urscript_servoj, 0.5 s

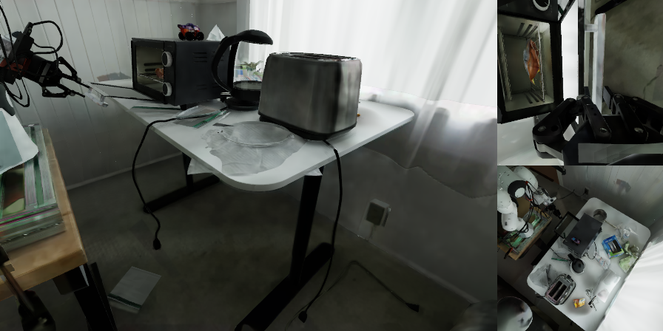R joints 45 16 38 -152 -83 113 68, 205 328 55, 81 -11 -57, -58 -4 -81, 29. Camera 115 -648 236, 56 67 -49, 78 -63 2
servoj([0.7849, 0.2749, 0.6698, -2.6600, -1.4544, 1.9788, 1.1800])
rq_move(171)

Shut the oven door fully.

servoj([0.7811, 0.3277, 0.6437, -2.6361, -1.4799, 1.9782, 1.1963])
